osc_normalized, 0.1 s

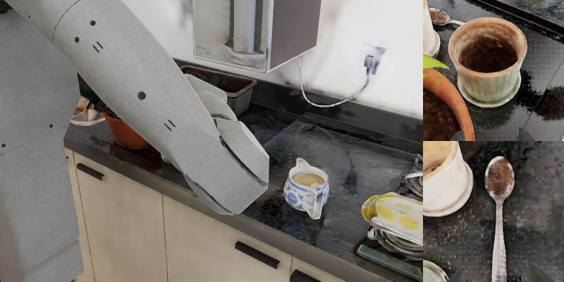R 487 -192 133, 69 22 -69, 22 -97 -8, 40. L 359 24 160, 48 -72 -50, -83 -56 -1, 33. Camera -400 -844 660, 71 53 -47, 60 -80 0

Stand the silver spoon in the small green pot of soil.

[-0.001, 0.002, -0.011, 0.000, 0.000, 0.000, 0.10, 0.000, 0.000, 0.000, 0.000, 0.000, 0.000, 0.24]
